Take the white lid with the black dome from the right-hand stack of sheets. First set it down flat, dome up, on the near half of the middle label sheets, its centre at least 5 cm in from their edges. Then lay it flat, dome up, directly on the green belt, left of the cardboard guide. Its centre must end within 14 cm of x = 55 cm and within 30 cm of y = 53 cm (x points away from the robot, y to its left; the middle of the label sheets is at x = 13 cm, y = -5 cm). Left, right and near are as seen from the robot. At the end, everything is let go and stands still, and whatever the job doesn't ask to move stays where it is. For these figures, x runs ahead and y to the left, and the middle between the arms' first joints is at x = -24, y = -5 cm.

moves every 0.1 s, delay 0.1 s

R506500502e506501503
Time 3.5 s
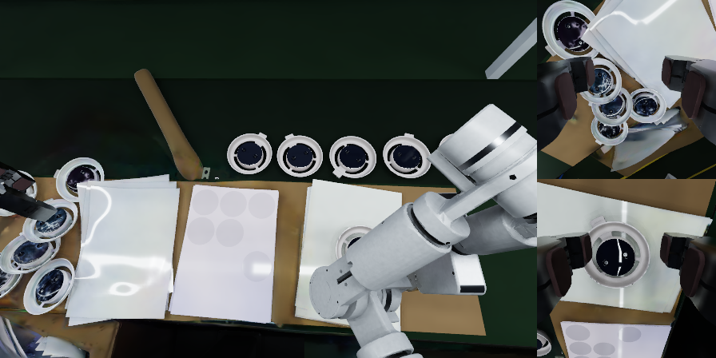C569 R567678265499600498497498400101e525633247 L355651298505600493573491432102e323609270

R521500506e521502509
R541500512500500499500e539503516
R556499513e554502518
R566497511e565500517
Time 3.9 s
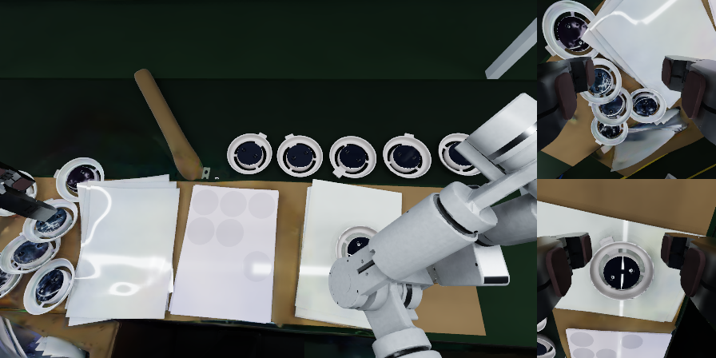C569 R580678269500600499498499400101e537633251 L355651298505600493573491432102e323609270

R568496506e568497513
R563495501e563496508
R550494497500502501500e551495504
R530496496e531495501
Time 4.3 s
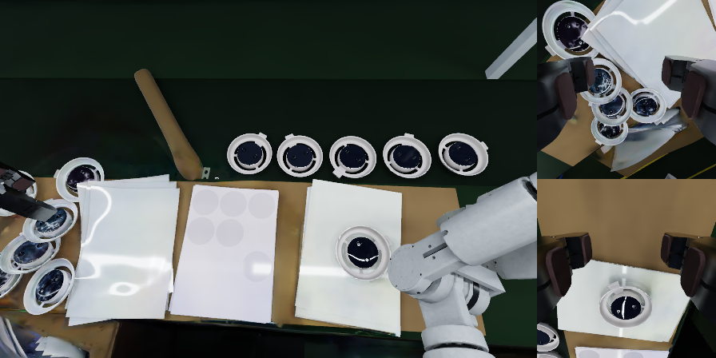C569 R606677271500600499498499400101e562632255 L355651298505600493573491432102e323609270

R512498498e512499500
R501500499
hold
hold
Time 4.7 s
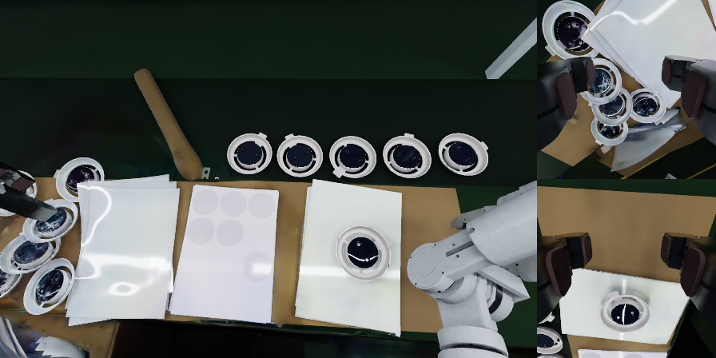C569 R612676270499600499497499400101e569631255 L355651298505600493573491432102e324609270

hold
L505502501e502501500
L520507505500503498500e506503502
L541513510501507495500e512506503
L560519513501509493500e518509504
L576525514502511492500e524511505
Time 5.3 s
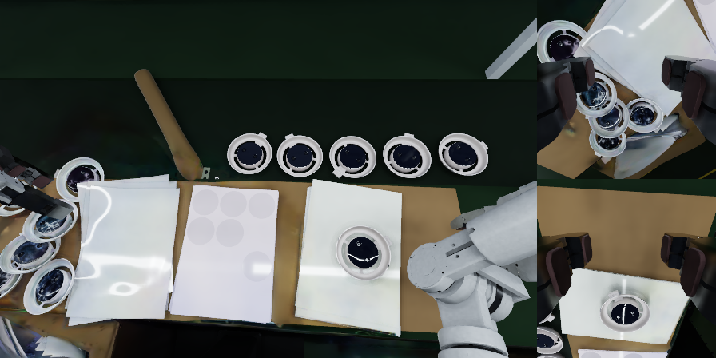C569 R611676270499600499497499400101e569631255 L367655301510599493568489427102e327611271

L590528513503513491500e528514504
L603531510503515489500e533515504
L612530506504516488500e536516502
L619529499505517487500e538516501
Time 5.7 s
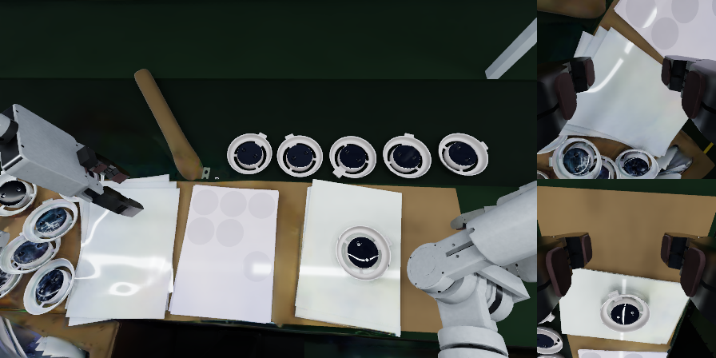C569 R611676270499600498497498400101e569631255 L409666305524597495549483415102e339616272

L623526491507518486500e540516499
L622521484508518486500e540515497
L620516476508518486500e541513495
L615509471509517486500e539512494
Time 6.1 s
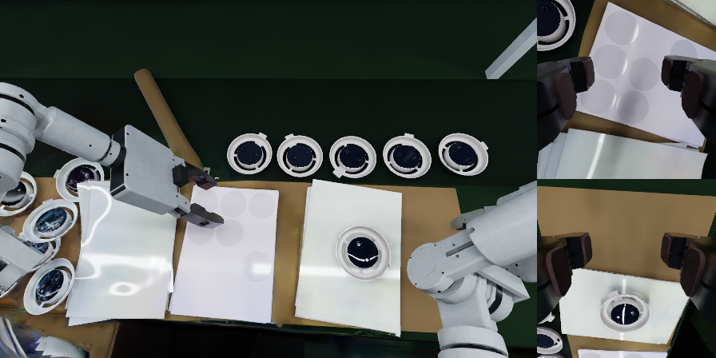C569 R611676270499600498497498400101e569631255 L462676300543590495521485403102e356623271

L605504466509516487500e536510493
L592499463508515487500e533508492
L578495465507513488500e528507492
L562493468506510491500e524505493
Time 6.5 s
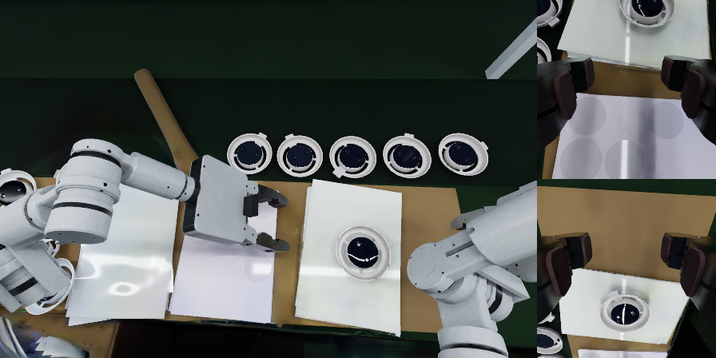C569 R611676270499600498497498400101e569631255 L505677284560580494496496400102e370627268

L545493475505508493500e518503495
L525496485503505496500e509501497
L509499494e504500499
L502500499
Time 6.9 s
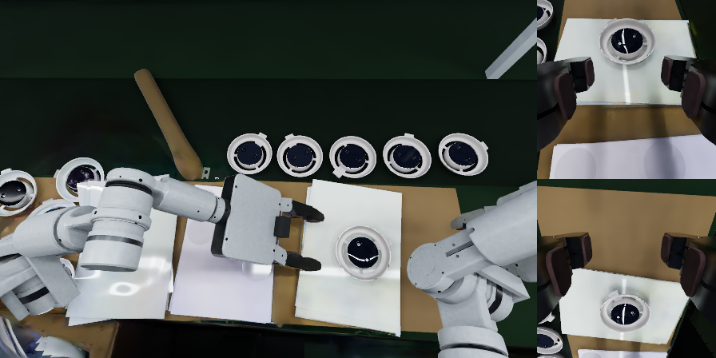C569 R611676270499600498497498400101e569631255 L521674275567574492486503401102e376628265

hold
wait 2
L509503499499500498500e503504497
L533512497498501494500e512512490
L556522495497501490500e522519481
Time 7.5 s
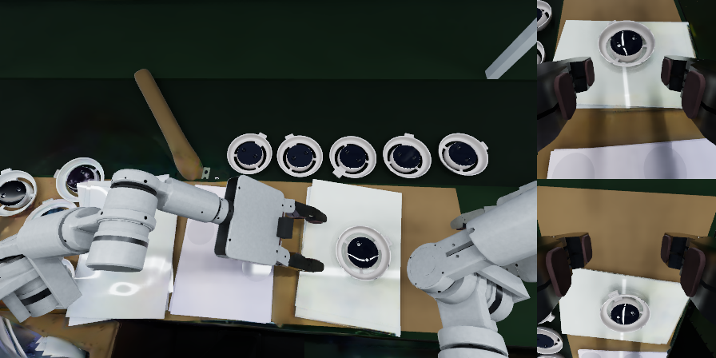C569 R611676270499600498497498400101e569631255 L525676275568572491485502401102e378630264

L567530494497500487500e528523475
L565532493499499488500e528522472
L552530494499498491500e525517475
L531520495500499494500e516510484
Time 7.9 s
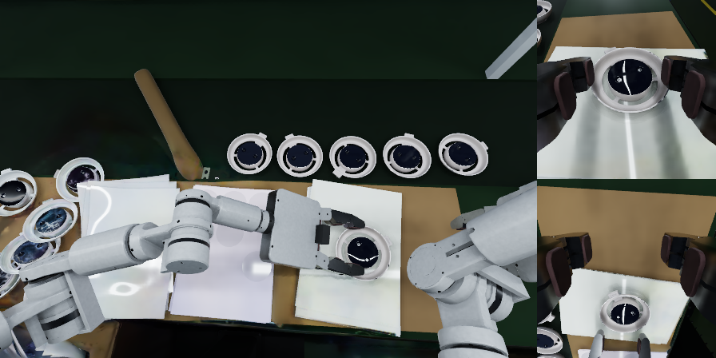C569 R611676270499600498497498400101e569631255 L552687272580559490486502401102e388638254

L511508497e505504493
L501502499
L500500500
hold
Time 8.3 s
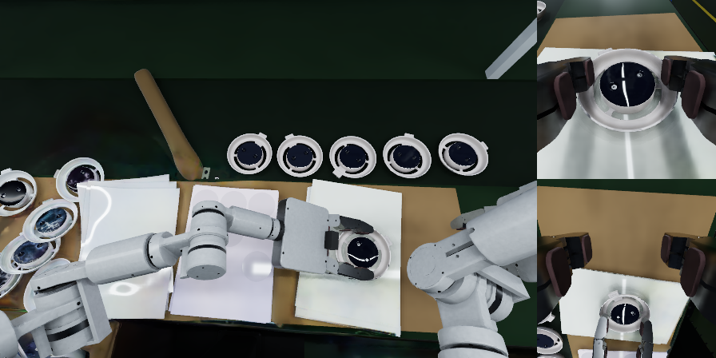C569 R611676270499600498497498400101e569631255 L557692271582556490487502401102e391641250

hold
L501500500
L502501501
L502501501
hold
L501501500
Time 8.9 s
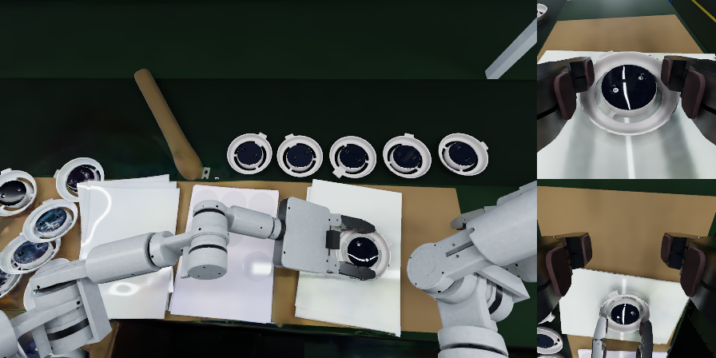C569 R611676270499600498497498400101e569631255 L558691271582556491487503401102e391640251

L501502500
L500502500
L500502500
L500502500
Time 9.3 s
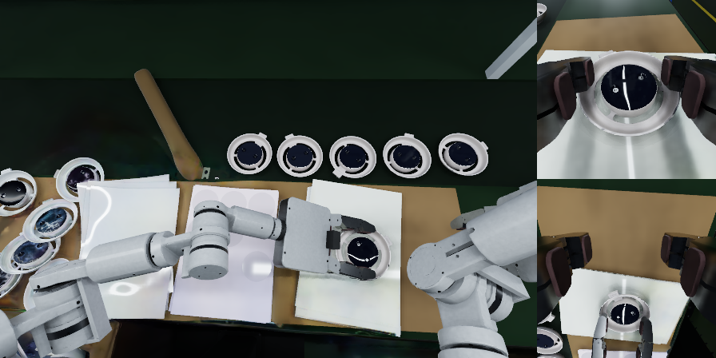C569 R611676270499600498497498400101e569631255 L558692271582556491487503401102e392640251

L500503500
L500503500
L500503500
L500503500
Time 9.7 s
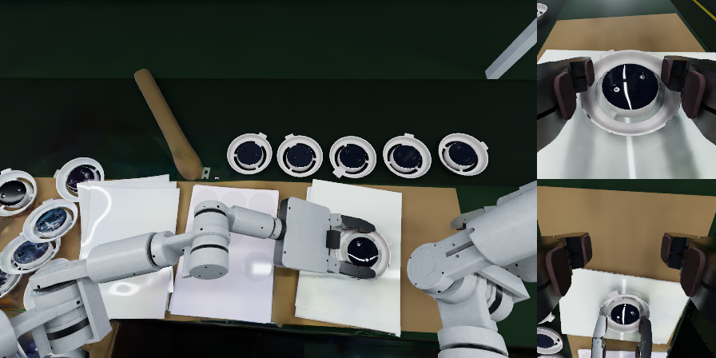C569 R611676270499600498497498400101e569631255 L558692272582556491487503401102e392640251

L500502500
L500502500
L500503500
L500503500
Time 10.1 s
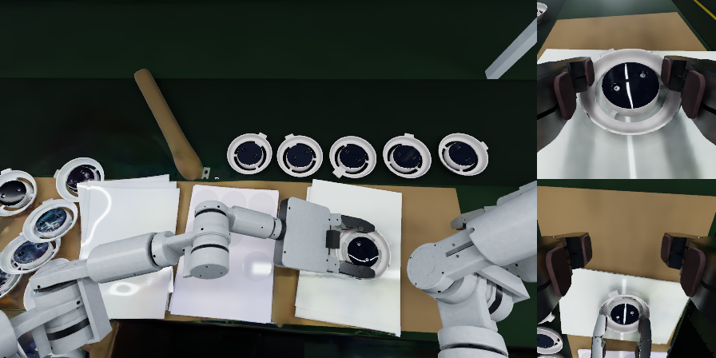C569 R611676270499600498497498400101e569631255 L558693272582556491487503401102e392640251

L500503500
L500503500
L500500500
L500500500
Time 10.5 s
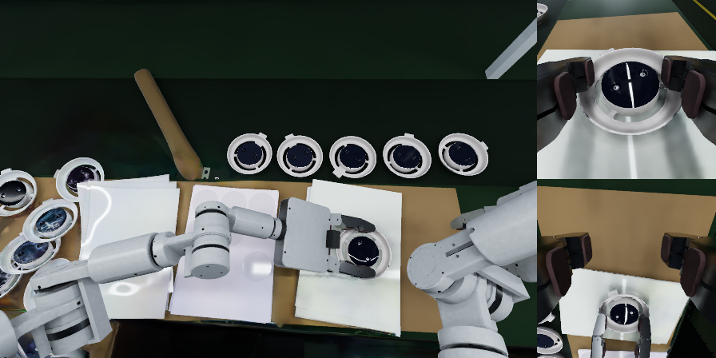C569 R611676270499600498497498400101e569631255 L558694272583555491487504401102e392640251

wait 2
L500502500
L500502500
L500502500
L500502500
L499503499500500500494
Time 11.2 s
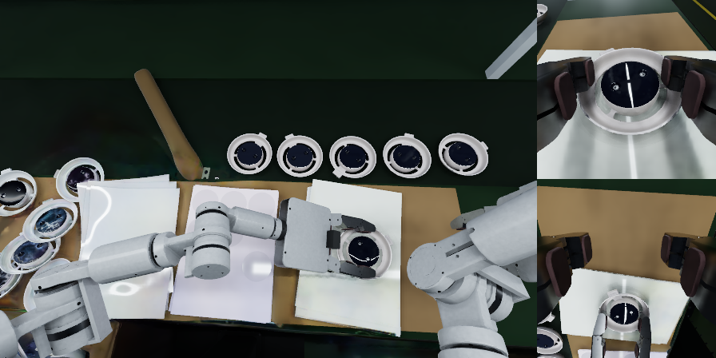C569 R611676270499600498497498400101e569631255 L559694272583555491487504401102e392640250

L500503499500500500494
L500502500
L500501500500500500496
L500502500
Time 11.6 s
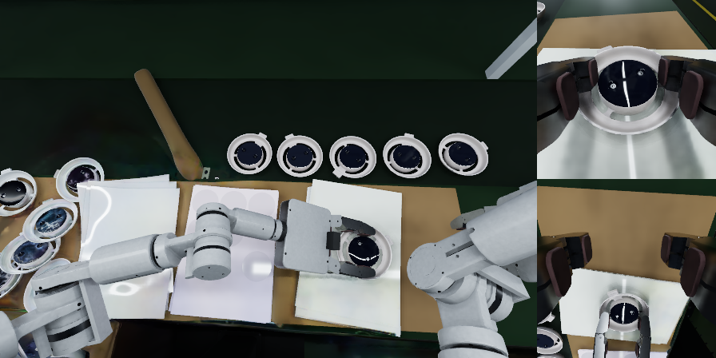C569 R611676270499600498497498400101e569631255 L559695271583555491487504401093e392641250

L500502500500500500505
L500501500500500500495
L500501500500500500492
L500501500500500500496
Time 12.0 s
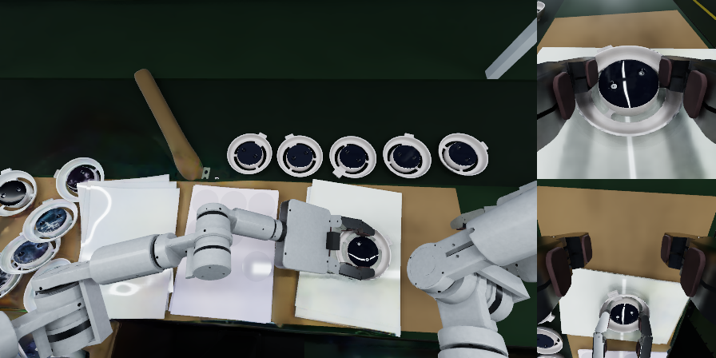C569 R611676270499600498497498400101e569631255 L559695271583556491487503401082e392641250

hold
L500500500500500500505
L500501500500500500511
L500501500500500500507
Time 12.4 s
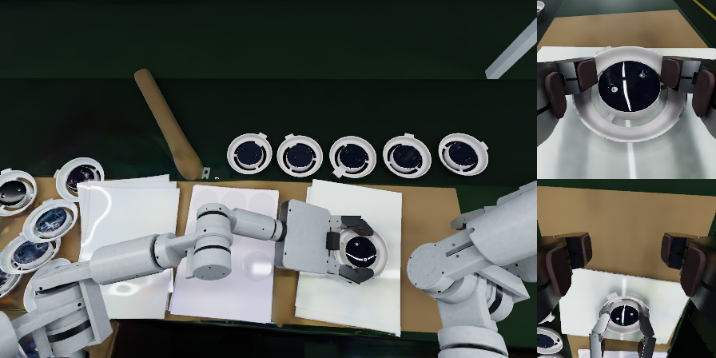C569 R611676270499600498497498400101e569631255 L559695271583556491487503401074e392641250

L500500500500500500505
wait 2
L500494500500500500505
L500488500500500500505
L500483500500500500505
L500479500500500500505
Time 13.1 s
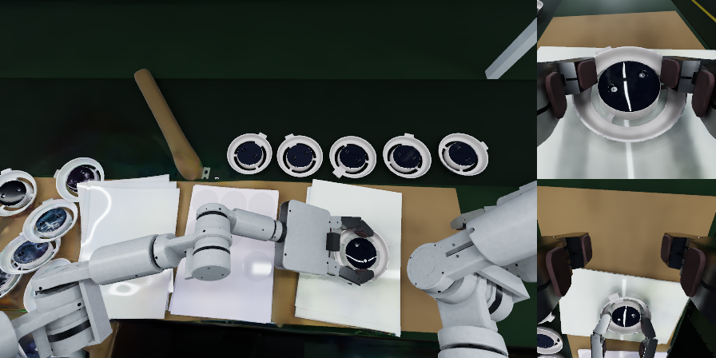C569 R611676270499600498497498400101e569631255 L558694270582556490487502401074e392640250

L501480501
L501482500
L500490500
L500497500
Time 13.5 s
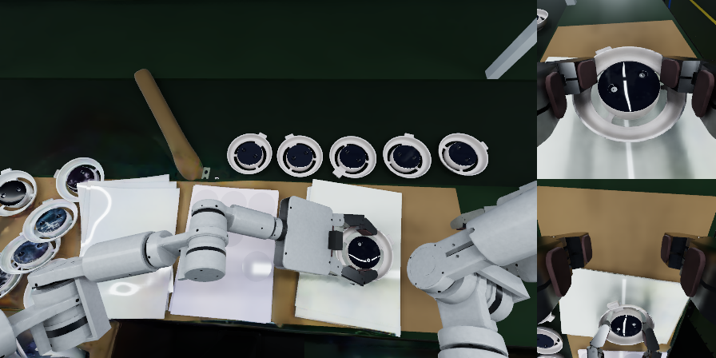C569 R611676270499600498497498400101e569631255 L558687270582556490486503401074e392638252

L500499500
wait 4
L498501500e499501500
L491502501500501501500e497503499
L482504502499502502500e496506497
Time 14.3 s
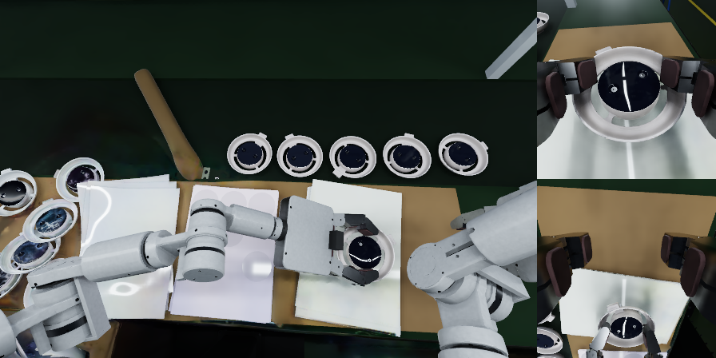C569 R611676270499600498497498400101e569631255 L558686270582556490486503401074e392638252

L473506502498503503500e494509496
L464507501498505503500e491511495
L456506500498506503500e489513493
L450505498498507503500e488515492
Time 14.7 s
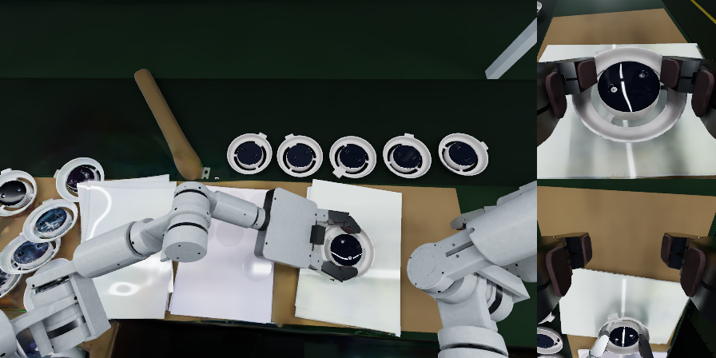C569 R611676270499600498497498400101e569631255 L544688271578560484479501402074e388642251

L444506494498509502500e488515490
L438506492498510501500e487516489
L434504490498510499500e486517487
L432503487498510498500e486517486
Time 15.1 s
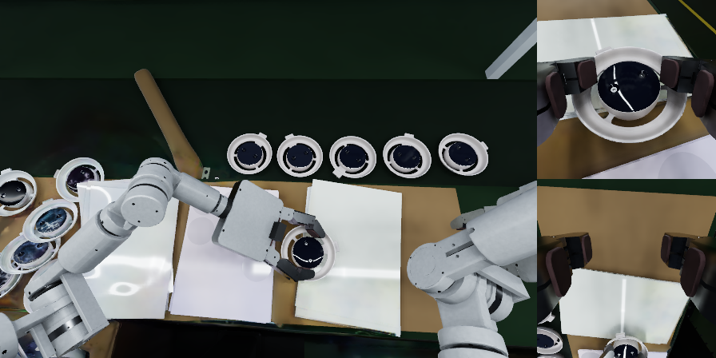C569 R611676270499600498497498400101e569631255 L518691269573562471465498407074e383648247

L430505484499511498500e488515487
L433503483500511497500e489513487
L435504482500510497500e489512487
L441503483501508497500e491512487
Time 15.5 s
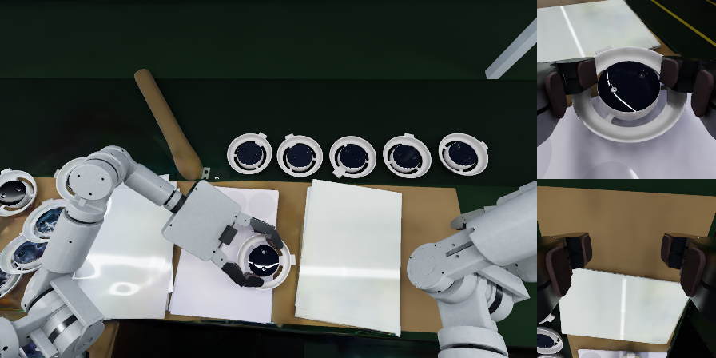C569 R611676270499600498497498400101e569631255 L488692263569559458449499414074e378655241

L447503483501507497500e492510488
L458503485500506497500e494507491
L468503489500504498500e495505494
L482501494e497503496
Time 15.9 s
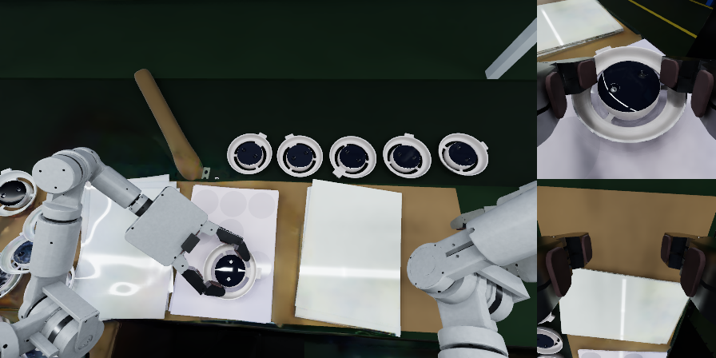C569 R611676270499600498497498400101e569631255 L467694256567556451440502420074e374658237

L494500498e499501499
hold
hold
hold
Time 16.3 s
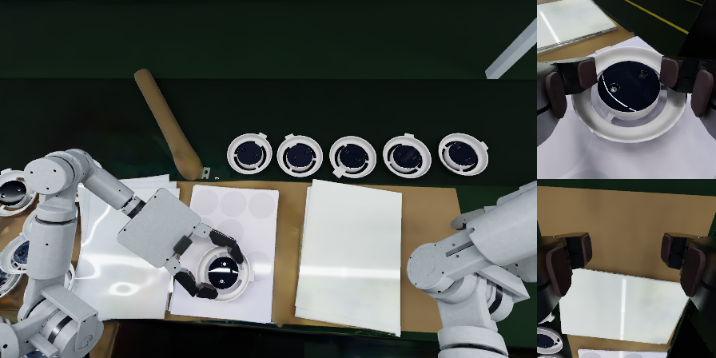C569 R611676270499600498497498400101e569631255 L463694255567556451439503421074e373659236

hold
L500501500
L500502500
L500503500e480501505
L500503500e474501507
L497505500
L499503500
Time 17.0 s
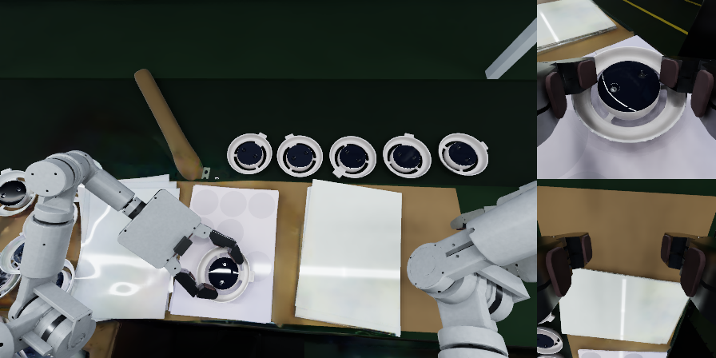C569 R611676270499600498497498400101e569631255 L463695255567556451439503421075e367660237

L500503499500501500505e484499505
L500503500500501500505e480498506
L497504501
L499503500
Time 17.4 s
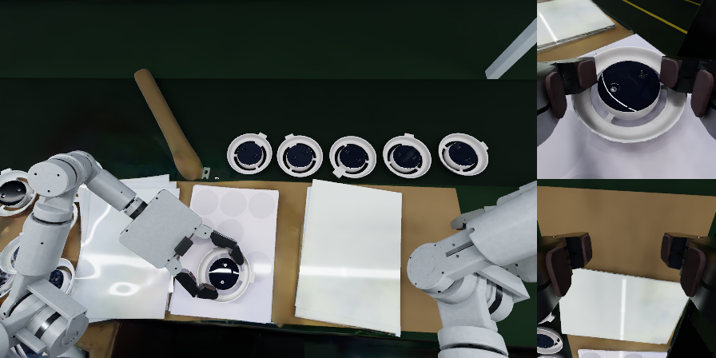C569 R611676270499600498497498400101e569631255 L463696255567556450438503421075e362660239

L500503500
L500503500e486499502
L500502500e484499503
L500500500
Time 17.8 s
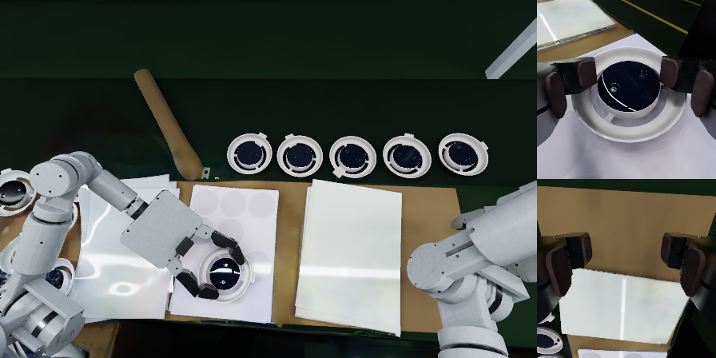C569 R611676270499600498497498400101e569631255 L464696255567555450438503421075e360660239

L500500500
hold
hold
L500500500500500500519
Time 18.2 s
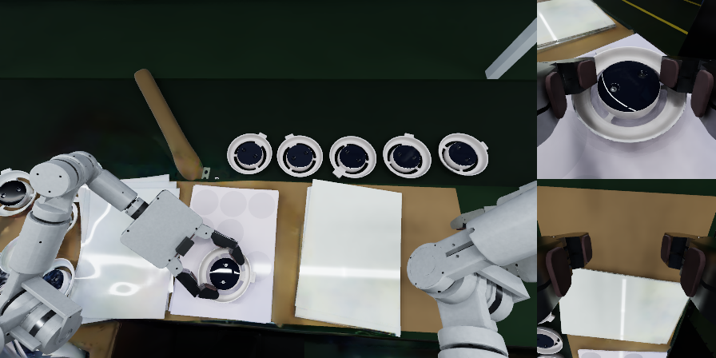C569 R611676270499600498497498400101e569631255 L464696255567555450439503421075e358659240

L500500500500500500519
L500499500500500500517
L500499500500500500511
L500496500500500500508e490497504
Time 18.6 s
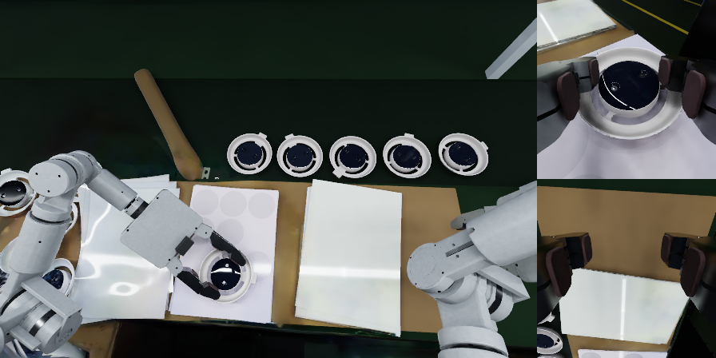C569 R611676270499600498497498400101e569631255 L464696255567555450439503421092e358659240

L500493500500500500506e489496506
L498491500
L499488500
L500493501
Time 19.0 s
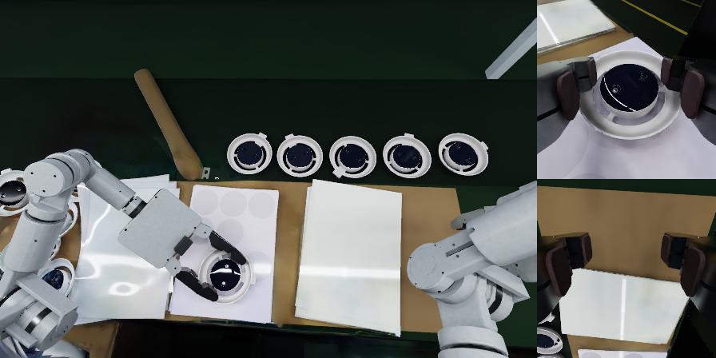C569 R611676270499600498497498400101e569631255 L464693255567555450439502421102e356658242

L501498501
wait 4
L499501500
L498501500
L498501501
L498502501
L498502500
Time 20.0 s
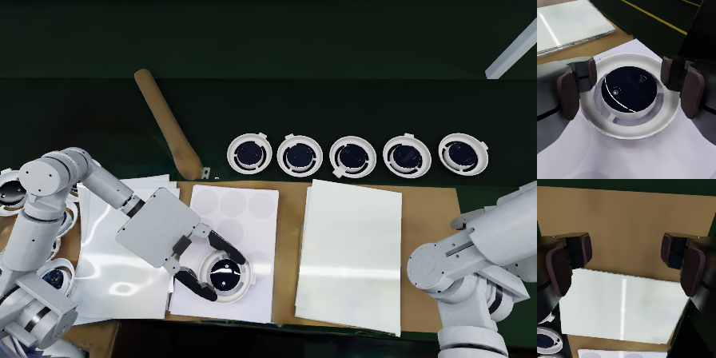C569 R611676270499600498497498400101e569631255 L463692255567556450439503421102e355658243

L498501500e492499501
L498501501e491499501
L498503501
L500503500
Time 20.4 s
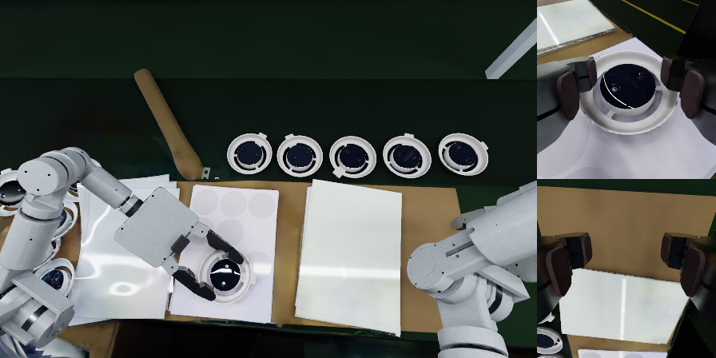C569 R611676270499600498497498400101e569631255 L462693255566556450438503421102e353657243

L500502500
L499502500
L500503500
L500503500
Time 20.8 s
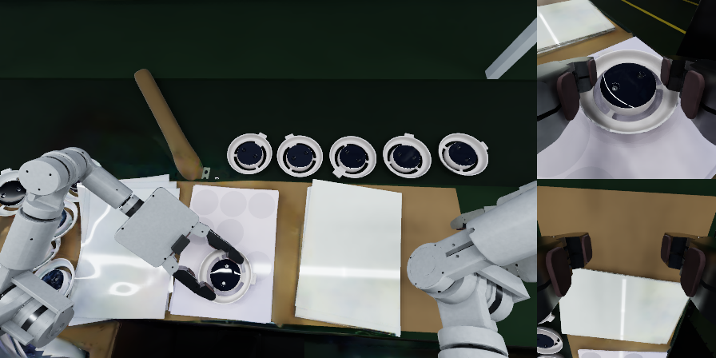C569 R611676270499600498497498400101e569631255 L462693255567555450438503421102e353657243

L500502500
L500502500
L500502500
L500503500
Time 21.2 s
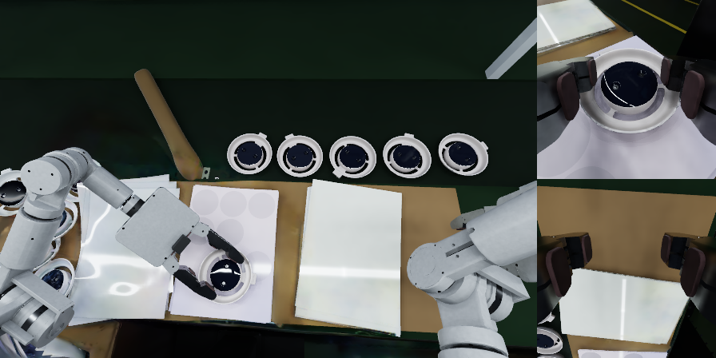C569 R611676270499600498497498400101e569631255 L462694256567556450438503421102e353657243

L500503500
L500502500
L499502500
L500503500e494500499
